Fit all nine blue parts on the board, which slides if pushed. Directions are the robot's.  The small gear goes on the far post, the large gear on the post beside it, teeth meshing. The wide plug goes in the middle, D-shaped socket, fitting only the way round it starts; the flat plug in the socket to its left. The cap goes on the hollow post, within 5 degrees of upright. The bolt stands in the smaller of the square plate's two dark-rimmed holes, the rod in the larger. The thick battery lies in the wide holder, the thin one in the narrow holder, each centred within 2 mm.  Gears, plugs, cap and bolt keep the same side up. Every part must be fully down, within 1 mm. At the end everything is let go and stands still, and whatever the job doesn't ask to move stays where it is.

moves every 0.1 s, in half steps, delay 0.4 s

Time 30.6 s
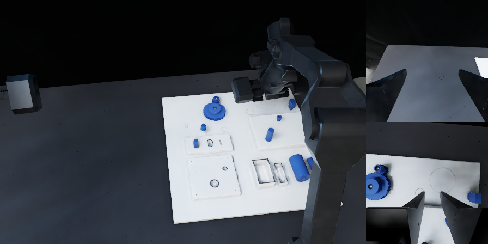C549 R556660411494593537599500517026 L415606362488565575599500516087

R512496502
R504498501
hold
hold
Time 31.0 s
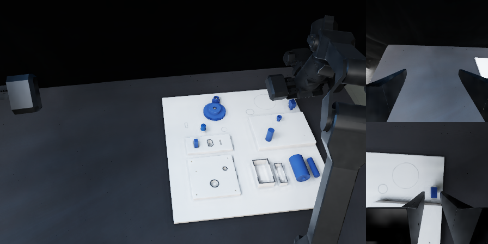C549 R575660412495594534599500515026 L415606362488565575599500516087

hold
R500504502500502500500
R500510502
R500516502
R502522500
R502522500
R502520500
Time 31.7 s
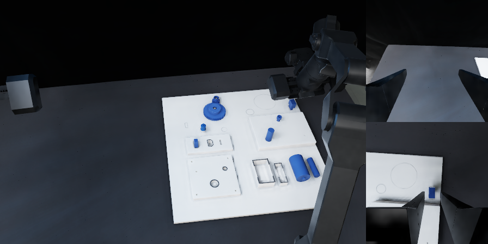C549 R575660413494594535599500516026 L415606362488565575599500516087

R500514500
R500508500
R500502500500502500481
R500502500500502500481
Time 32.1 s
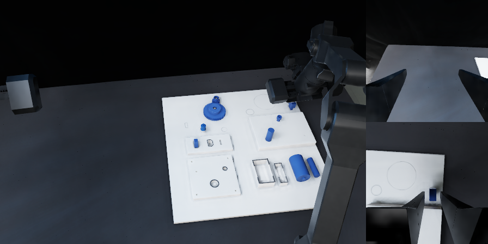C549 R575664413495594534599500515026 L415606362488565575599500516087

R500500500500500500494
hold
hold
hold
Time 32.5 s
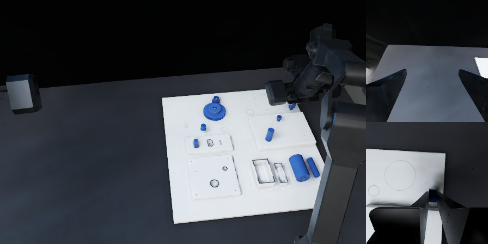C549 R575665413495594534599500515009 L415606362488565575599500516087

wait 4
R500494500
R500486500
R487466492
R472448485
R440458470498502498500
R416476455
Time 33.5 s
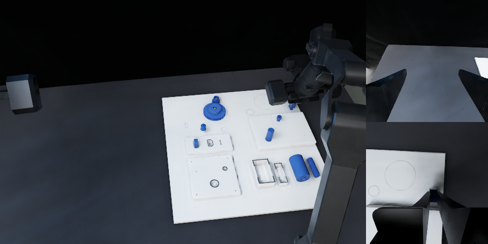C549 R575665413495594534599500514009 L415606362488565575599500516087

R400494444496502497500
R398500444
R398504444498502498500
R396508444498504498500
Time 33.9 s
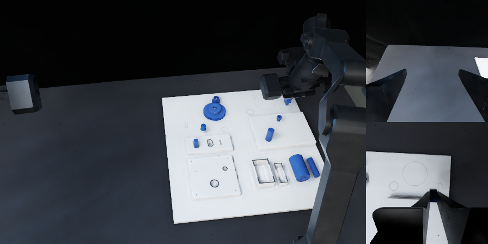C549 R567657408496594534599500514009 L415606362488565575599500516087

R396512444
R396516444498502498500
R396516446
R400516446496502497500
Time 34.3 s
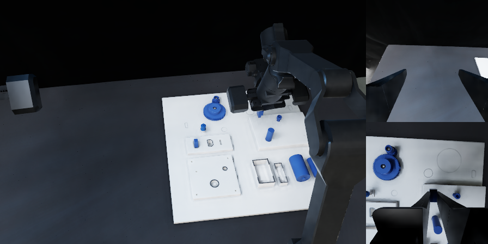C549 R546657397498595532599498513009 L415606362488565575599500516087

R424514459
R446512471
R476510486
R491508494
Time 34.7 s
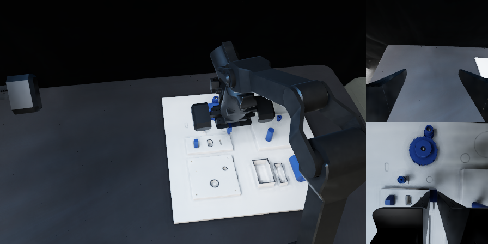C549 R525660386500595531599496512009 L415606362488565575599500516087

hold
hold
hold
hold
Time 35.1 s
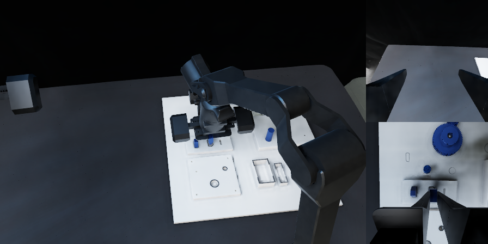C549 R516662381501595531599496511009 L415606362488565575599500516087

R500502502
R502506500
R502506500
R502506500
R500506500
R500506500503502505500
R500506500507502509500
